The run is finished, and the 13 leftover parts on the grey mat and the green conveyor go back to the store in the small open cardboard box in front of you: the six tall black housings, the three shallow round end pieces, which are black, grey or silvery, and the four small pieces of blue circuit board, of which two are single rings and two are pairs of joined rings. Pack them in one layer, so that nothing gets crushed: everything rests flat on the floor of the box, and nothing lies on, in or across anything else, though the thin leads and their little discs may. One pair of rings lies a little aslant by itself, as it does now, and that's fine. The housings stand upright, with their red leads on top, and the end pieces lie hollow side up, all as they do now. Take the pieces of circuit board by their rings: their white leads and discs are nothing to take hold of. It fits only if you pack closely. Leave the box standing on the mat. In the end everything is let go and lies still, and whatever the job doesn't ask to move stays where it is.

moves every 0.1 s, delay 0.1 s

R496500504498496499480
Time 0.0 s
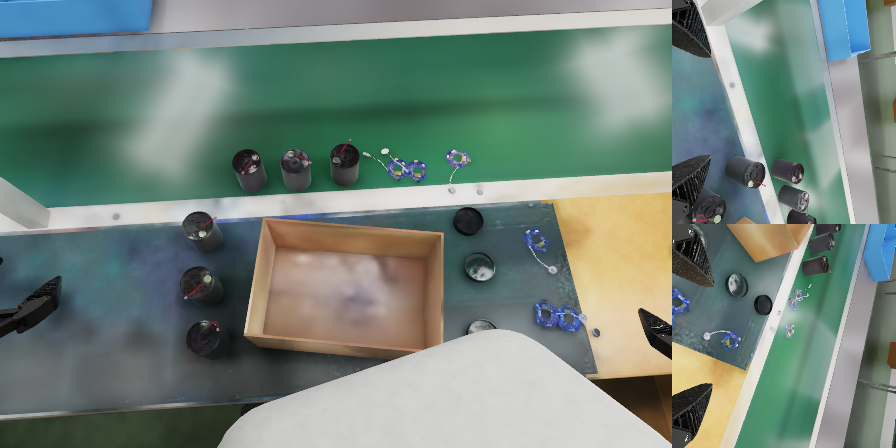C568 R616660291464559573588496547092e592642179 L389662300521560577596502472093e427651194

R492500508495492497480
R489500510494491497483
R489501510495491497492
R489501510495491496500e531487509
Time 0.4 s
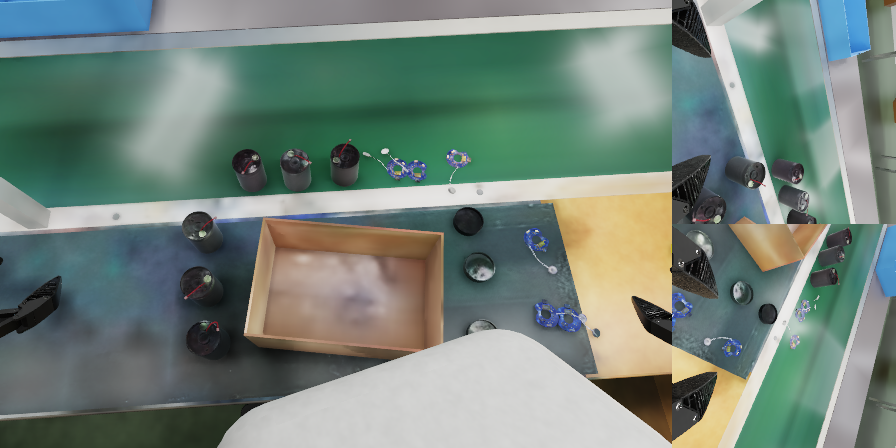C568 R613660294460564565583496555073e600639181 L389662300521560577596502472093e427651194

R489501510495491496500e532486511
R489503509494490496500
R489504509495491496500
R489503510495491496500
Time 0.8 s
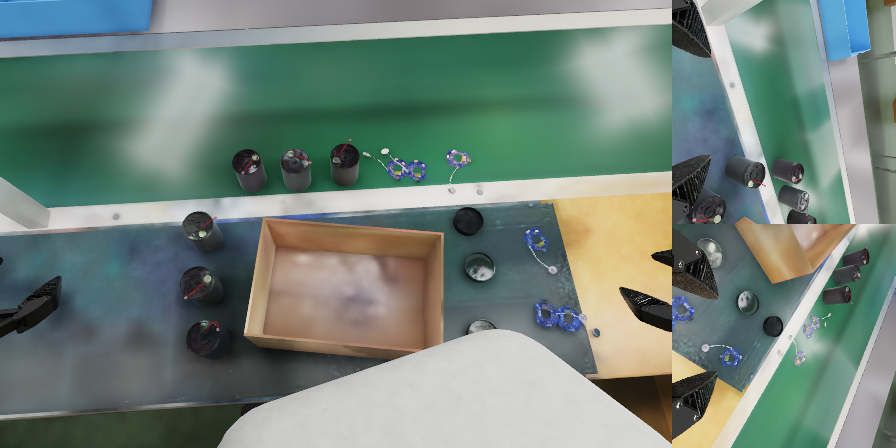C568 R608660298456571555575496566072e611635186 L389662300521560577596502472093e427651194

R490502510495492497500
R490502510496492496500
R490503510496492496500
R489504510496491496500
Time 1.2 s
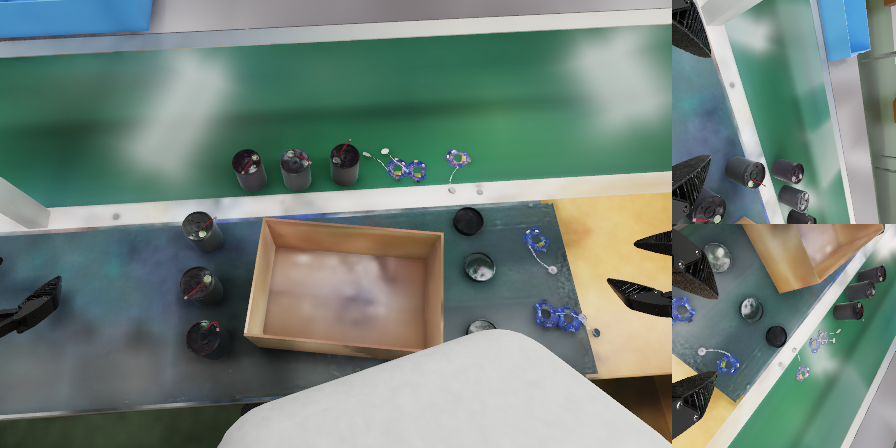C568 R604661301454577545567497574072e620630194 L389662300521560577596502472093e427651194

R490504510497492496500
R490504509497492496500
R490505510496492496500
R491505510496492495500
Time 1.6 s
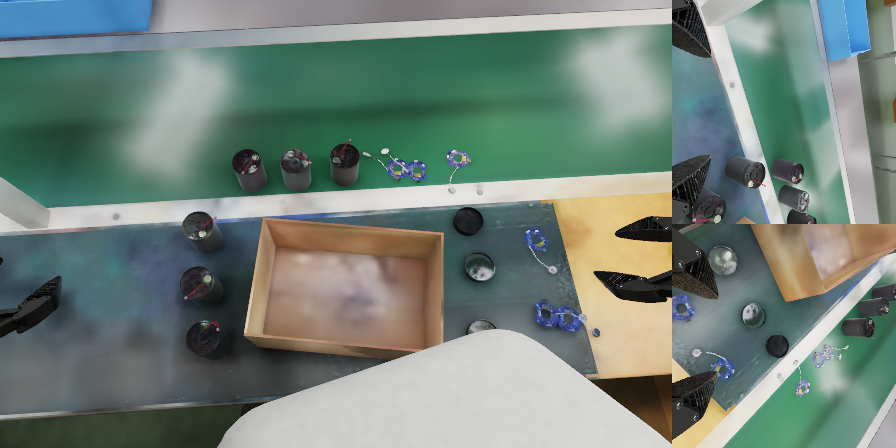C568 R600663305454581536558497581072e627626202 L389662300521560577596502472093e427651194

R491505510497493496500
R491505510498493496500
R490506509497492496500
R490506509497492495500
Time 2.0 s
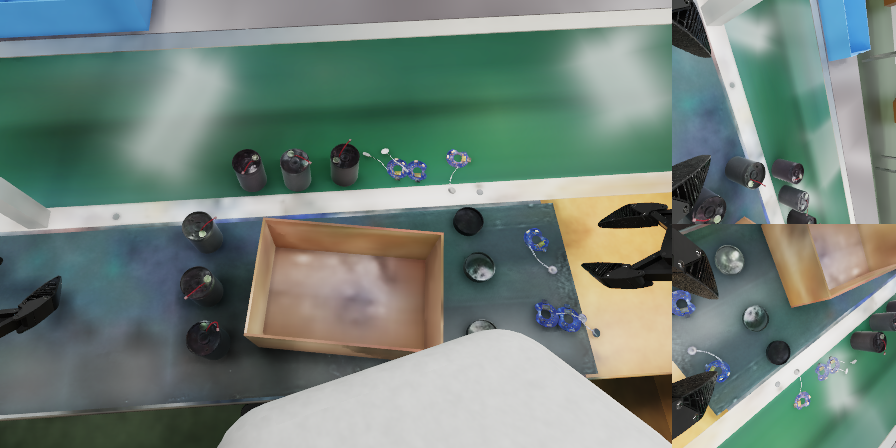C568 R597665309456586527549498587072e632621210 L389662300521560577596502472093e427651194

R491506510498493495500
R491506509498493496500
R491506509498493496500
R491506510498493495500
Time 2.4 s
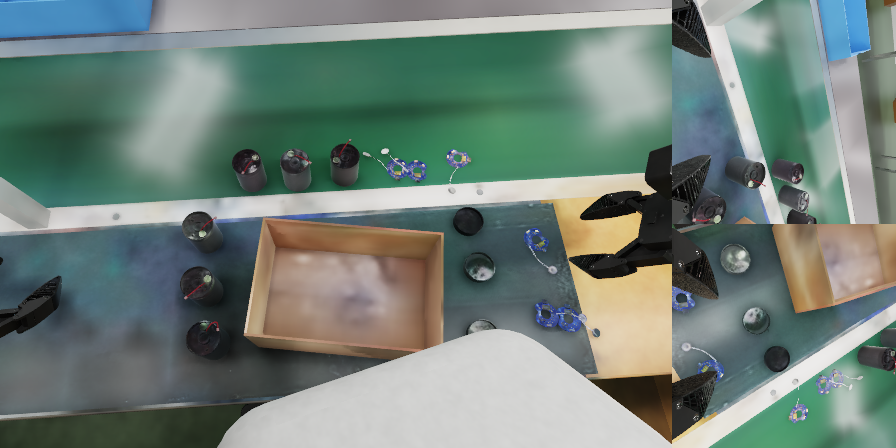C568 R593668312459589520540498592072e635616219 L389662300521560577596502472093e427651194

R492506509498493496500
R492507509498494496500
R492508510499494495500
R491507510499493495500
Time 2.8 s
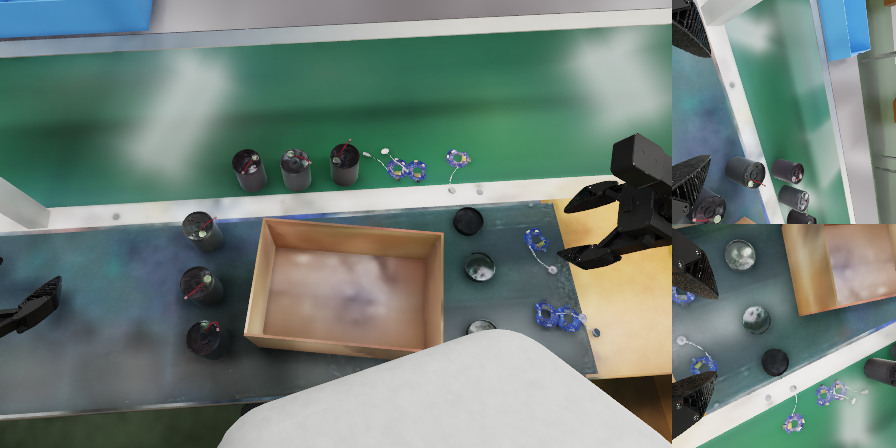C568 R589671316463592513531499595072e636612228 L389662300521560577596502472093e427651194

R492506509499494496500
R492506509499494496500
R491507510499493496500
R490507510499493496500
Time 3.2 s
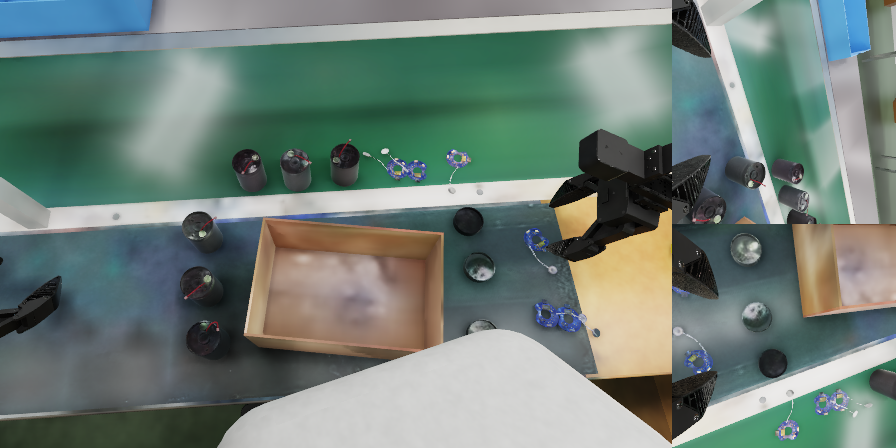C568 R586674319468594509522498597072e635611236 L389662300521560577596502472093e427651194

R491506509499494496500
R491506509499494496500
R490507510499494496500
R490507510499494496500
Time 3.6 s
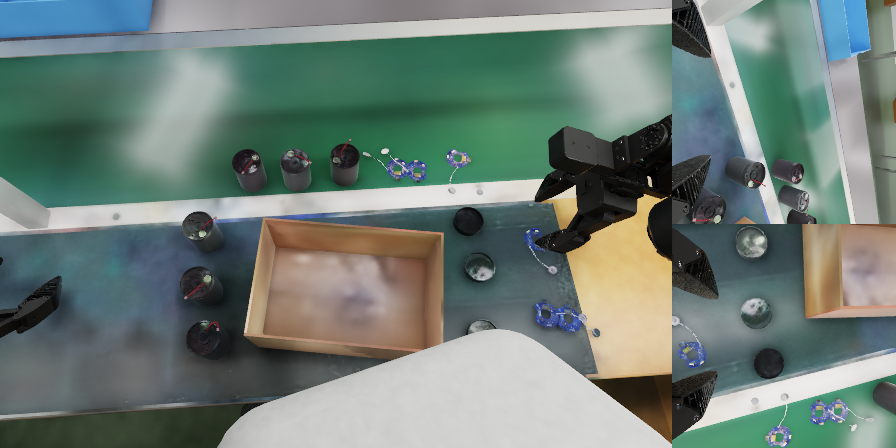C568 R583677323473596505514499599072e631614243 L389662300521560577596502472093e427651194

R490507509500495497500
R491507509500495497500
R491508508499494496500
R491508509500494496500
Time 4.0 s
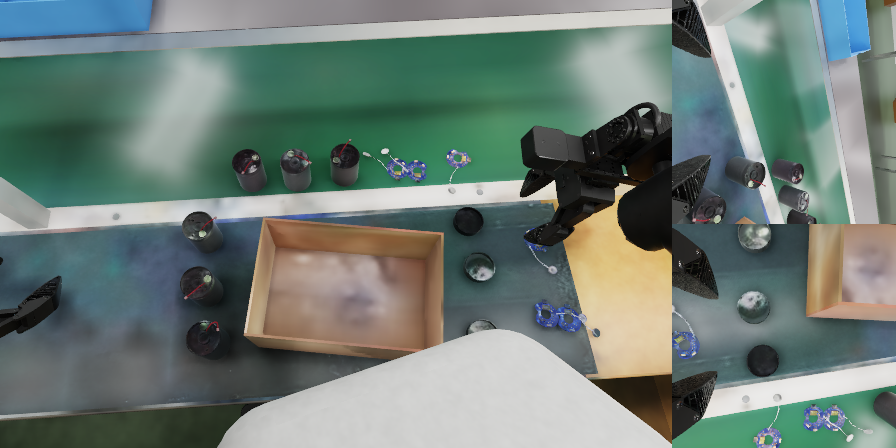C568 R580680326478598502506499600072e627616249 L389662300521560577596502472093e427651194

R490507510500495496500e493497516
R491507509500495496500e493496517
R492506509500494496500
R492508508500495496500
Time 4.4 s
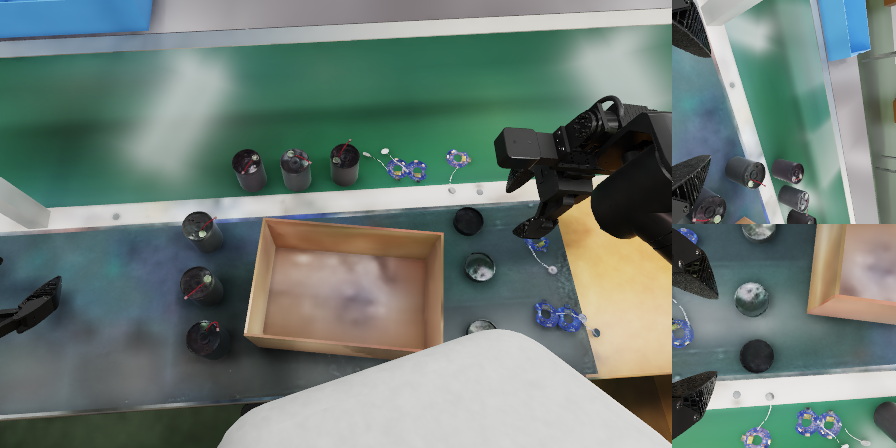C568 R576683330484599500498499600072e624616255 L389662300521560577596502472093e427651194

R492509509500495496500
R492509508500495497500
R493509508500495497500
R493508507500495497500e493496512
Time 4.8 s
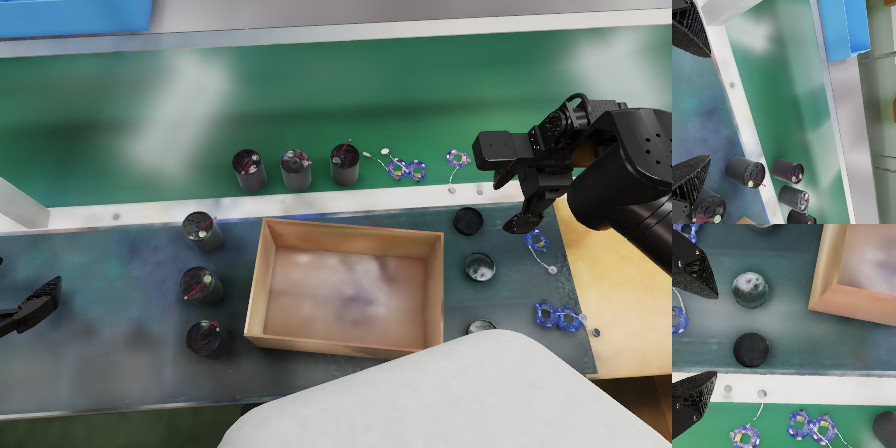C568 R573687333489599500491499600072e620618259 L389662300521560577596502472093e427651194

R493507506500496497500e494494512
R496505506500497497500
R496505505500497498500
R496506504500497498500
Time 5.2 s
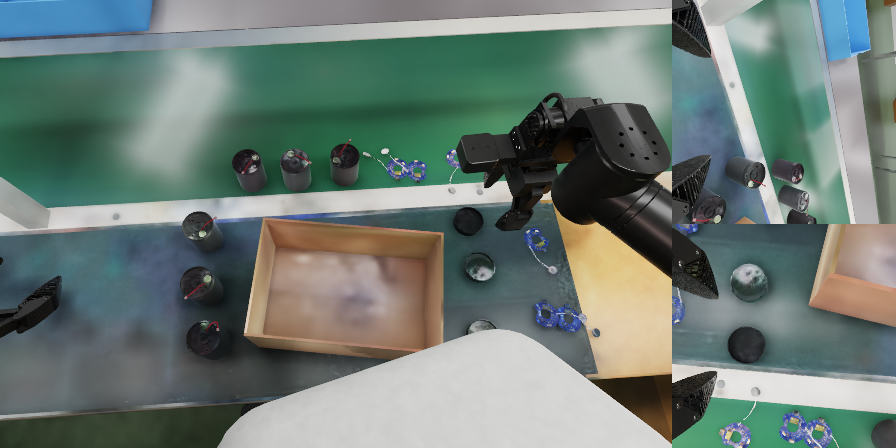C568 R571689335493600499486500599072e617617263 L389662300521560577596502472093e427651194

R496506504500497498500
R497505503
R498504503501498498500
R498504503e499495505
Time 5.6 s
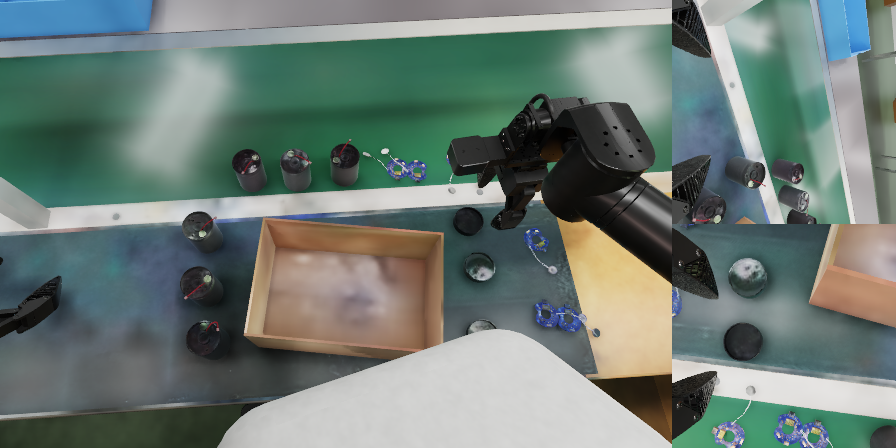C568 R570692337495600499483500598072e615617265 L389662300521560577596502472093e427651194

R497504502500498499500e499494505
R500503502
R500503502500498499500
R498504502
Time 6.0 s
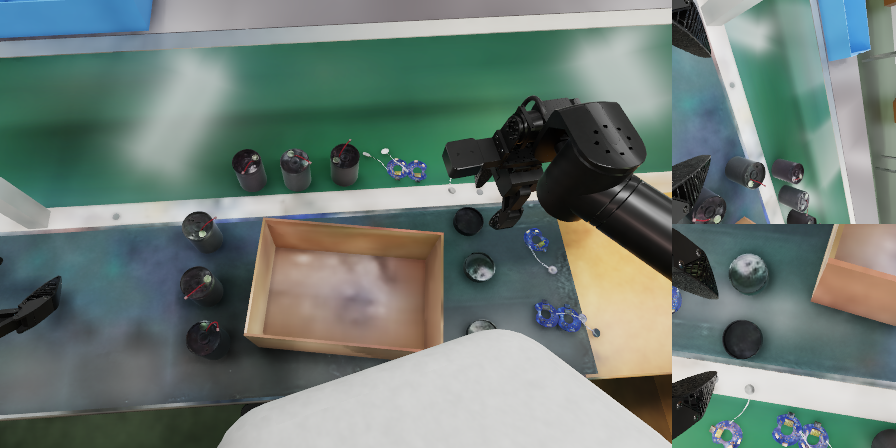C568 R569693337497600499480500598072e615616266 L389662300521560577596502472093e427651194

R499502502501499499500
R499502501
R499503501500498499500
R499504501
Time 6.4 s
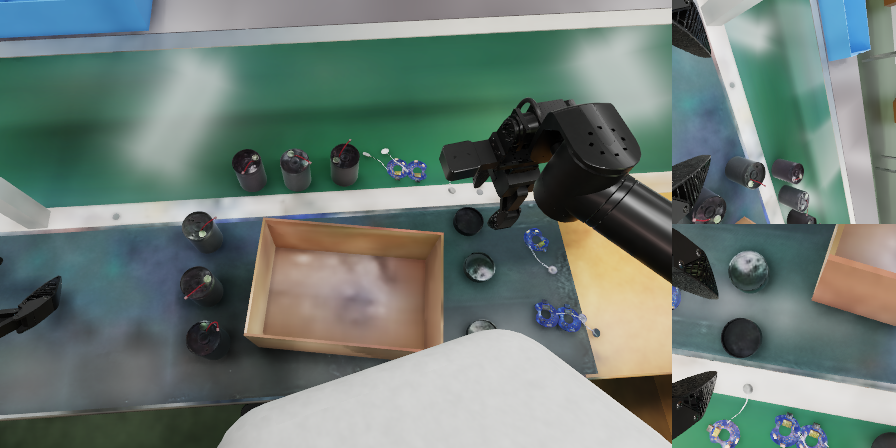C568 R569694338498600500479500598072e614617266 L389662300521560577596502472093e427651194

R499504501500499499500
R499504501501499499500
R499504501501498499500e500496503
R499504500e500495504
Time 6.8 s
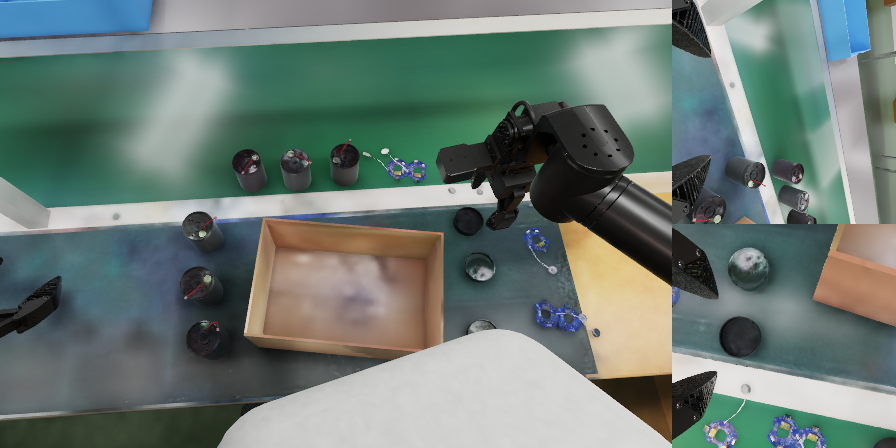C568 R568696338499600500477500597072e613617267 L389662300521560577596502472093e427651194

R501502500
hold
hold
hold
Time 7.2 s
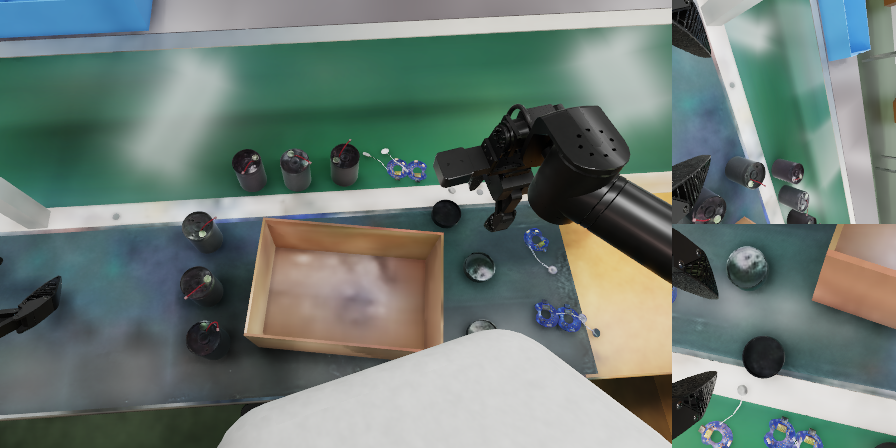C568 R568697338499600500476500597072e613616267 L389662300521560577596502472093e427651194

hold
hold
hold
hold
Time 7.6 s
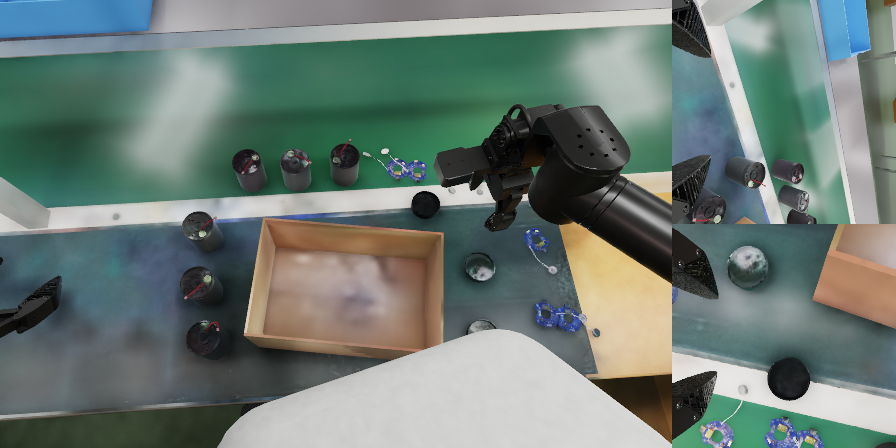C568 R568697338499600500476500597072e613616268 L389662300521560577596502472093e427651194

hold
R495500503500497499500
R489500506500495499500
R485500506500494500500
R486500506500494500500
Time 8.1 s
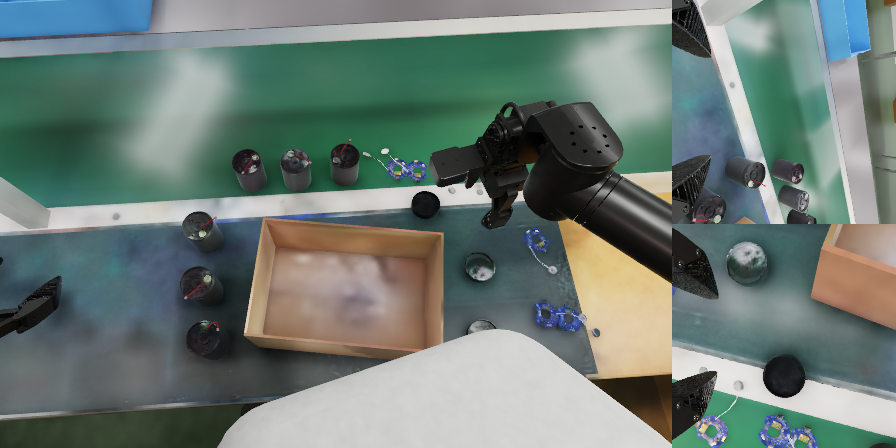C568 R566697339500600500472500596072e611616269 L389662300521560577596502472093e427651194

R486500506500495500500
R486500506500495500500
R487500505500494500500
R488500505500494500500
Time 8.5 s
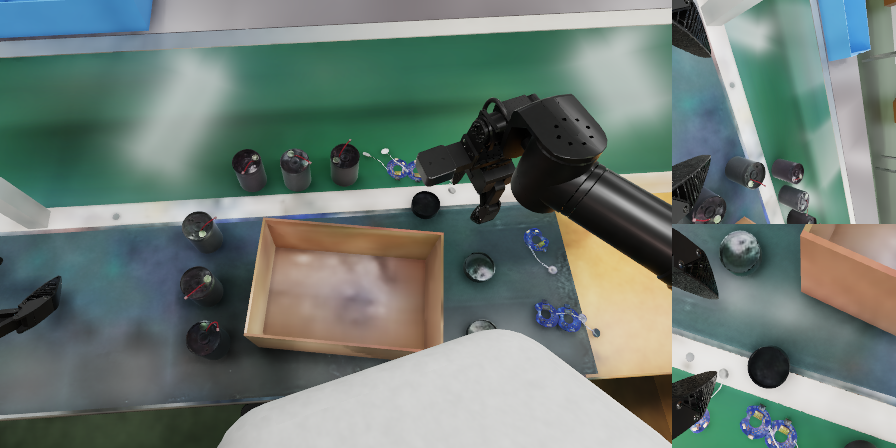C568 R561697342500600500465500593072e608616272 L389662300521560577596502472093e427651194

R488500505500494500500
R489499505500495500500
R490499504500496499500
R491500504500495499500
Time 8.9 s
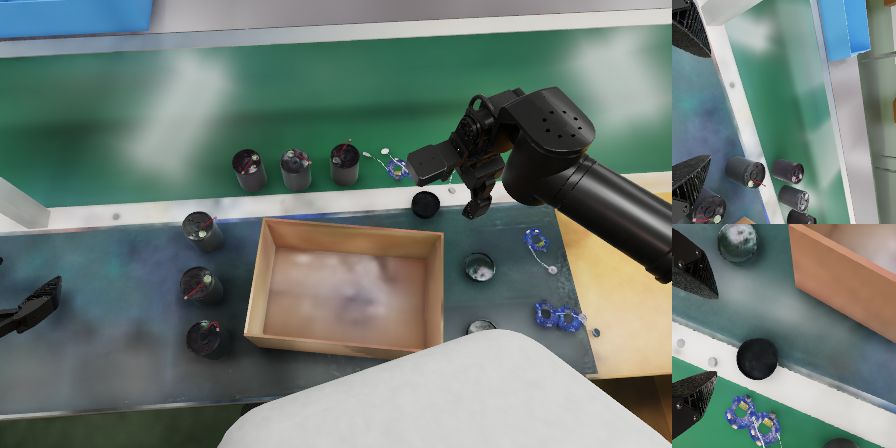C568 R556697344500600500458500591072e605616274 L389662300521560577596502472093e427651194

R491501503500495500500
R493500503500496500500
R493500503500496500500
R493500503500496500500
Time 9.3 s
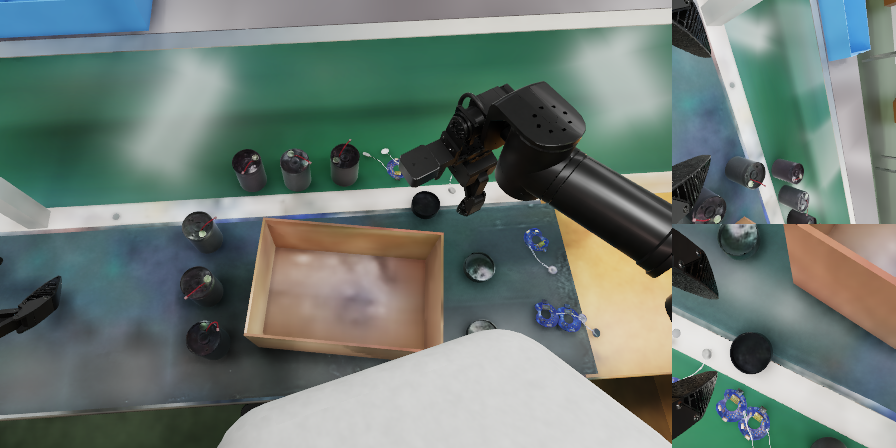C568 R554697345500600500452500588072e602616276 L389662300521560577596502472093e427651194

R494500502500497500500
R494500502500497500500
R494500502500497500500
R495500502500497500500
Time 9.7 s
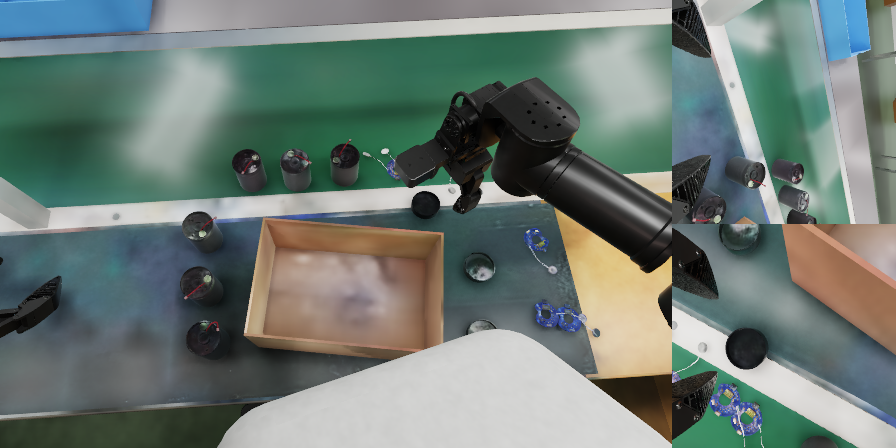C568 R552697346500600500448500586072e600615277 L389662300521560577596502472093e427651194

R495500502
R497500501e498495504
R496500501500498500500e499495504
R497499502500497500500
